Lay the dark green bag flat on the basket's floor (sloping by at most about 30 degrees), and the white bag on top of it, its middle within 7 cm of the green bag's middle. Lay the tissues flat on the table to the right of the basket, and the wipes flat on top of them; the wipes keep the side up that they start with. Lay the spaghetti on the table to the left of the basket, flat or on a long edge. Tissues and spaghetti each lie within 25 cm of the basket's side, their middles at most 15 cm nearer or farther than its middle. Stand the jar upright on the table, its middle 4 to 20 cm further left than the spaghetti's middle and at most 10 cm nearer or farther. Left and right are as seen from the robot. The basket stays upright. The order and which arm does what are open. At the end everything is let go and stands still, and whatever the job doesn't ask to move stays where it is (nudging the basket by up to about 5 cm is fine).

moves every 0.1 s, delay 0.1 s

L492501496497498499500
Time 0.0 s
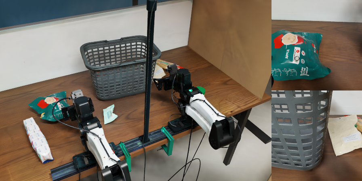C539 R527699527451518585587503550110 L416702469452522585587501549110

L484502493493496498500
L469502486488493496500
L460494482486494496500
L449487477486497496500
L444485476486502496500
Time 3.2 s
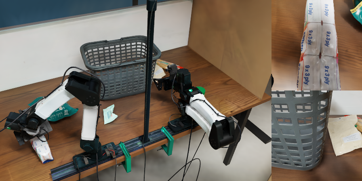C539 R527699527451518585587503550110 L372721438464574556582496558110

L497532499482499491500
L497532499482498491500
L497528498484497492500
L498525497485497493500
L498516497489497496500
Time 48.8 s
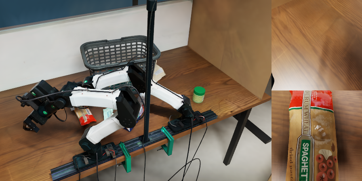C539 R412726502466573559587500549109 L378692430425564517522500598109

R529501481493486495500
R536506478495483494500
R546508479499482492500
R550507480503483492500
R555504483505485494500
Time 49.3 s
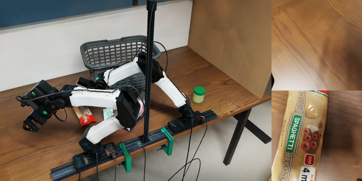C539 R425723497459577550578501562109 L378692430425564517522500598109

R559502487507488495500
R565499496507492497500
R568497503507495498500
R571495511507499499500
R572494516507502499500
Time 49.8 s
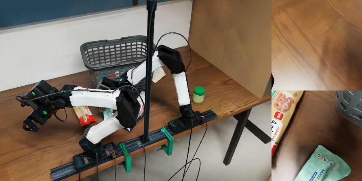C539 R450720494453574549570497571109 L378692430425564517522500598109

R571495520505504499500
R570496524504506500500
R567498525503507500500
R565501523502506499500
R565505523501506498500
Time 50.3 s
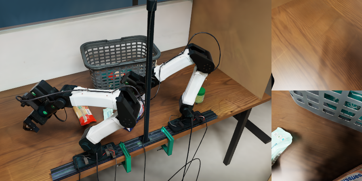C539 R478713501452568555574498567109 L378692430425564517522500598109

R565508521499506498500
R563511519498505498500
R561512517498505497500
R560514516497504496500
R558516515497504496500
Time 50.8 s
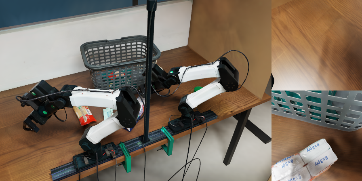C539 R506710512458565563584501555109 L378692430425564517522500598109

R553516514496503495500
R547515511495502494500
R544516510494500493500
R542515509493499494500
R542515507492498494500
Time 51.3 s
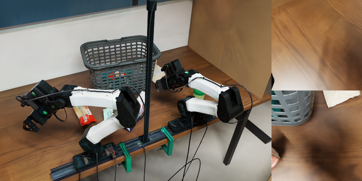C539 R533710523473565571593499537109 L378692430425564517522500598109

R541512506492496495500
R540508506493494498500
R538503506495491500500
R536498504498489502500
R535496503501487502500
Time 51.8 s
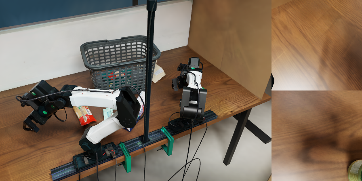C539 R560714526488575565597496522109 L378692430425564517522500598109

R535496499504487503500
R537496497507487504500
R535496492510488504500
R533496489512489504500
R526496487514490502500
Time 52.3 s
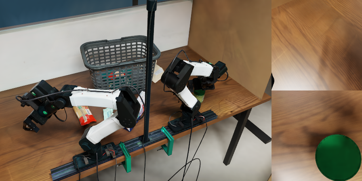C539 R578715521484576564598502522109 L378692430425564517522500598109

R523497486515492501500
R515497489515493499500
R511497493514495498500
R505496499511495498500
R502496503508496500500
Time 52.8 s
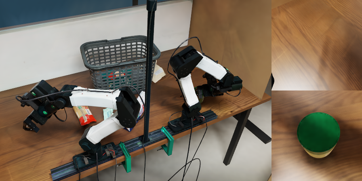C539 R586716513481569570597502525109 L378692430425564517522500598109

R500495505506497501500
R500496505505499503500
R500497504505500504500
R500497504505500504500
R500497504504500503500
